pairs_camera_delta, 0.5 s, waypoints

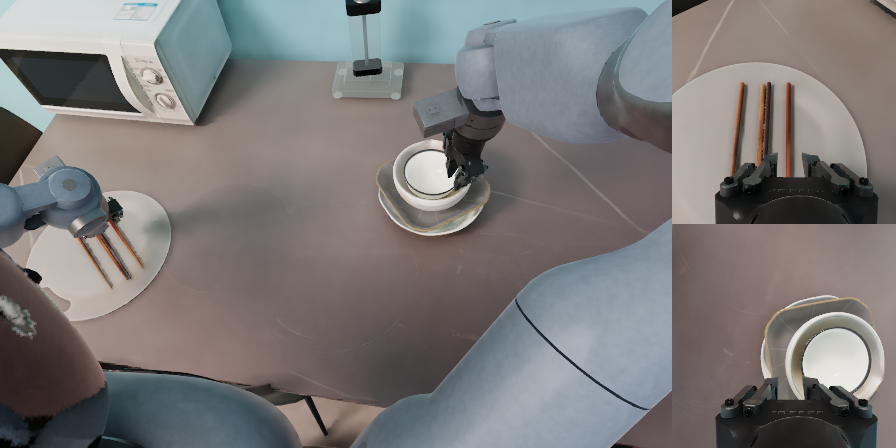R 208 -75 824, 7 38 92, -28 -88 39, 26. L -485 3 1002, -24 15 96, 75 -59 28, 28. Camera 858, -11 -54 -84

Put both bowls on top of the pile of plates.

R: position x=+1 y=+3 z=+0 rotation rx=-0.4 ry=+0.0 rz=+0.1 grip=+1 | L: position x=+0 y=+0 z=+0 grip=+1
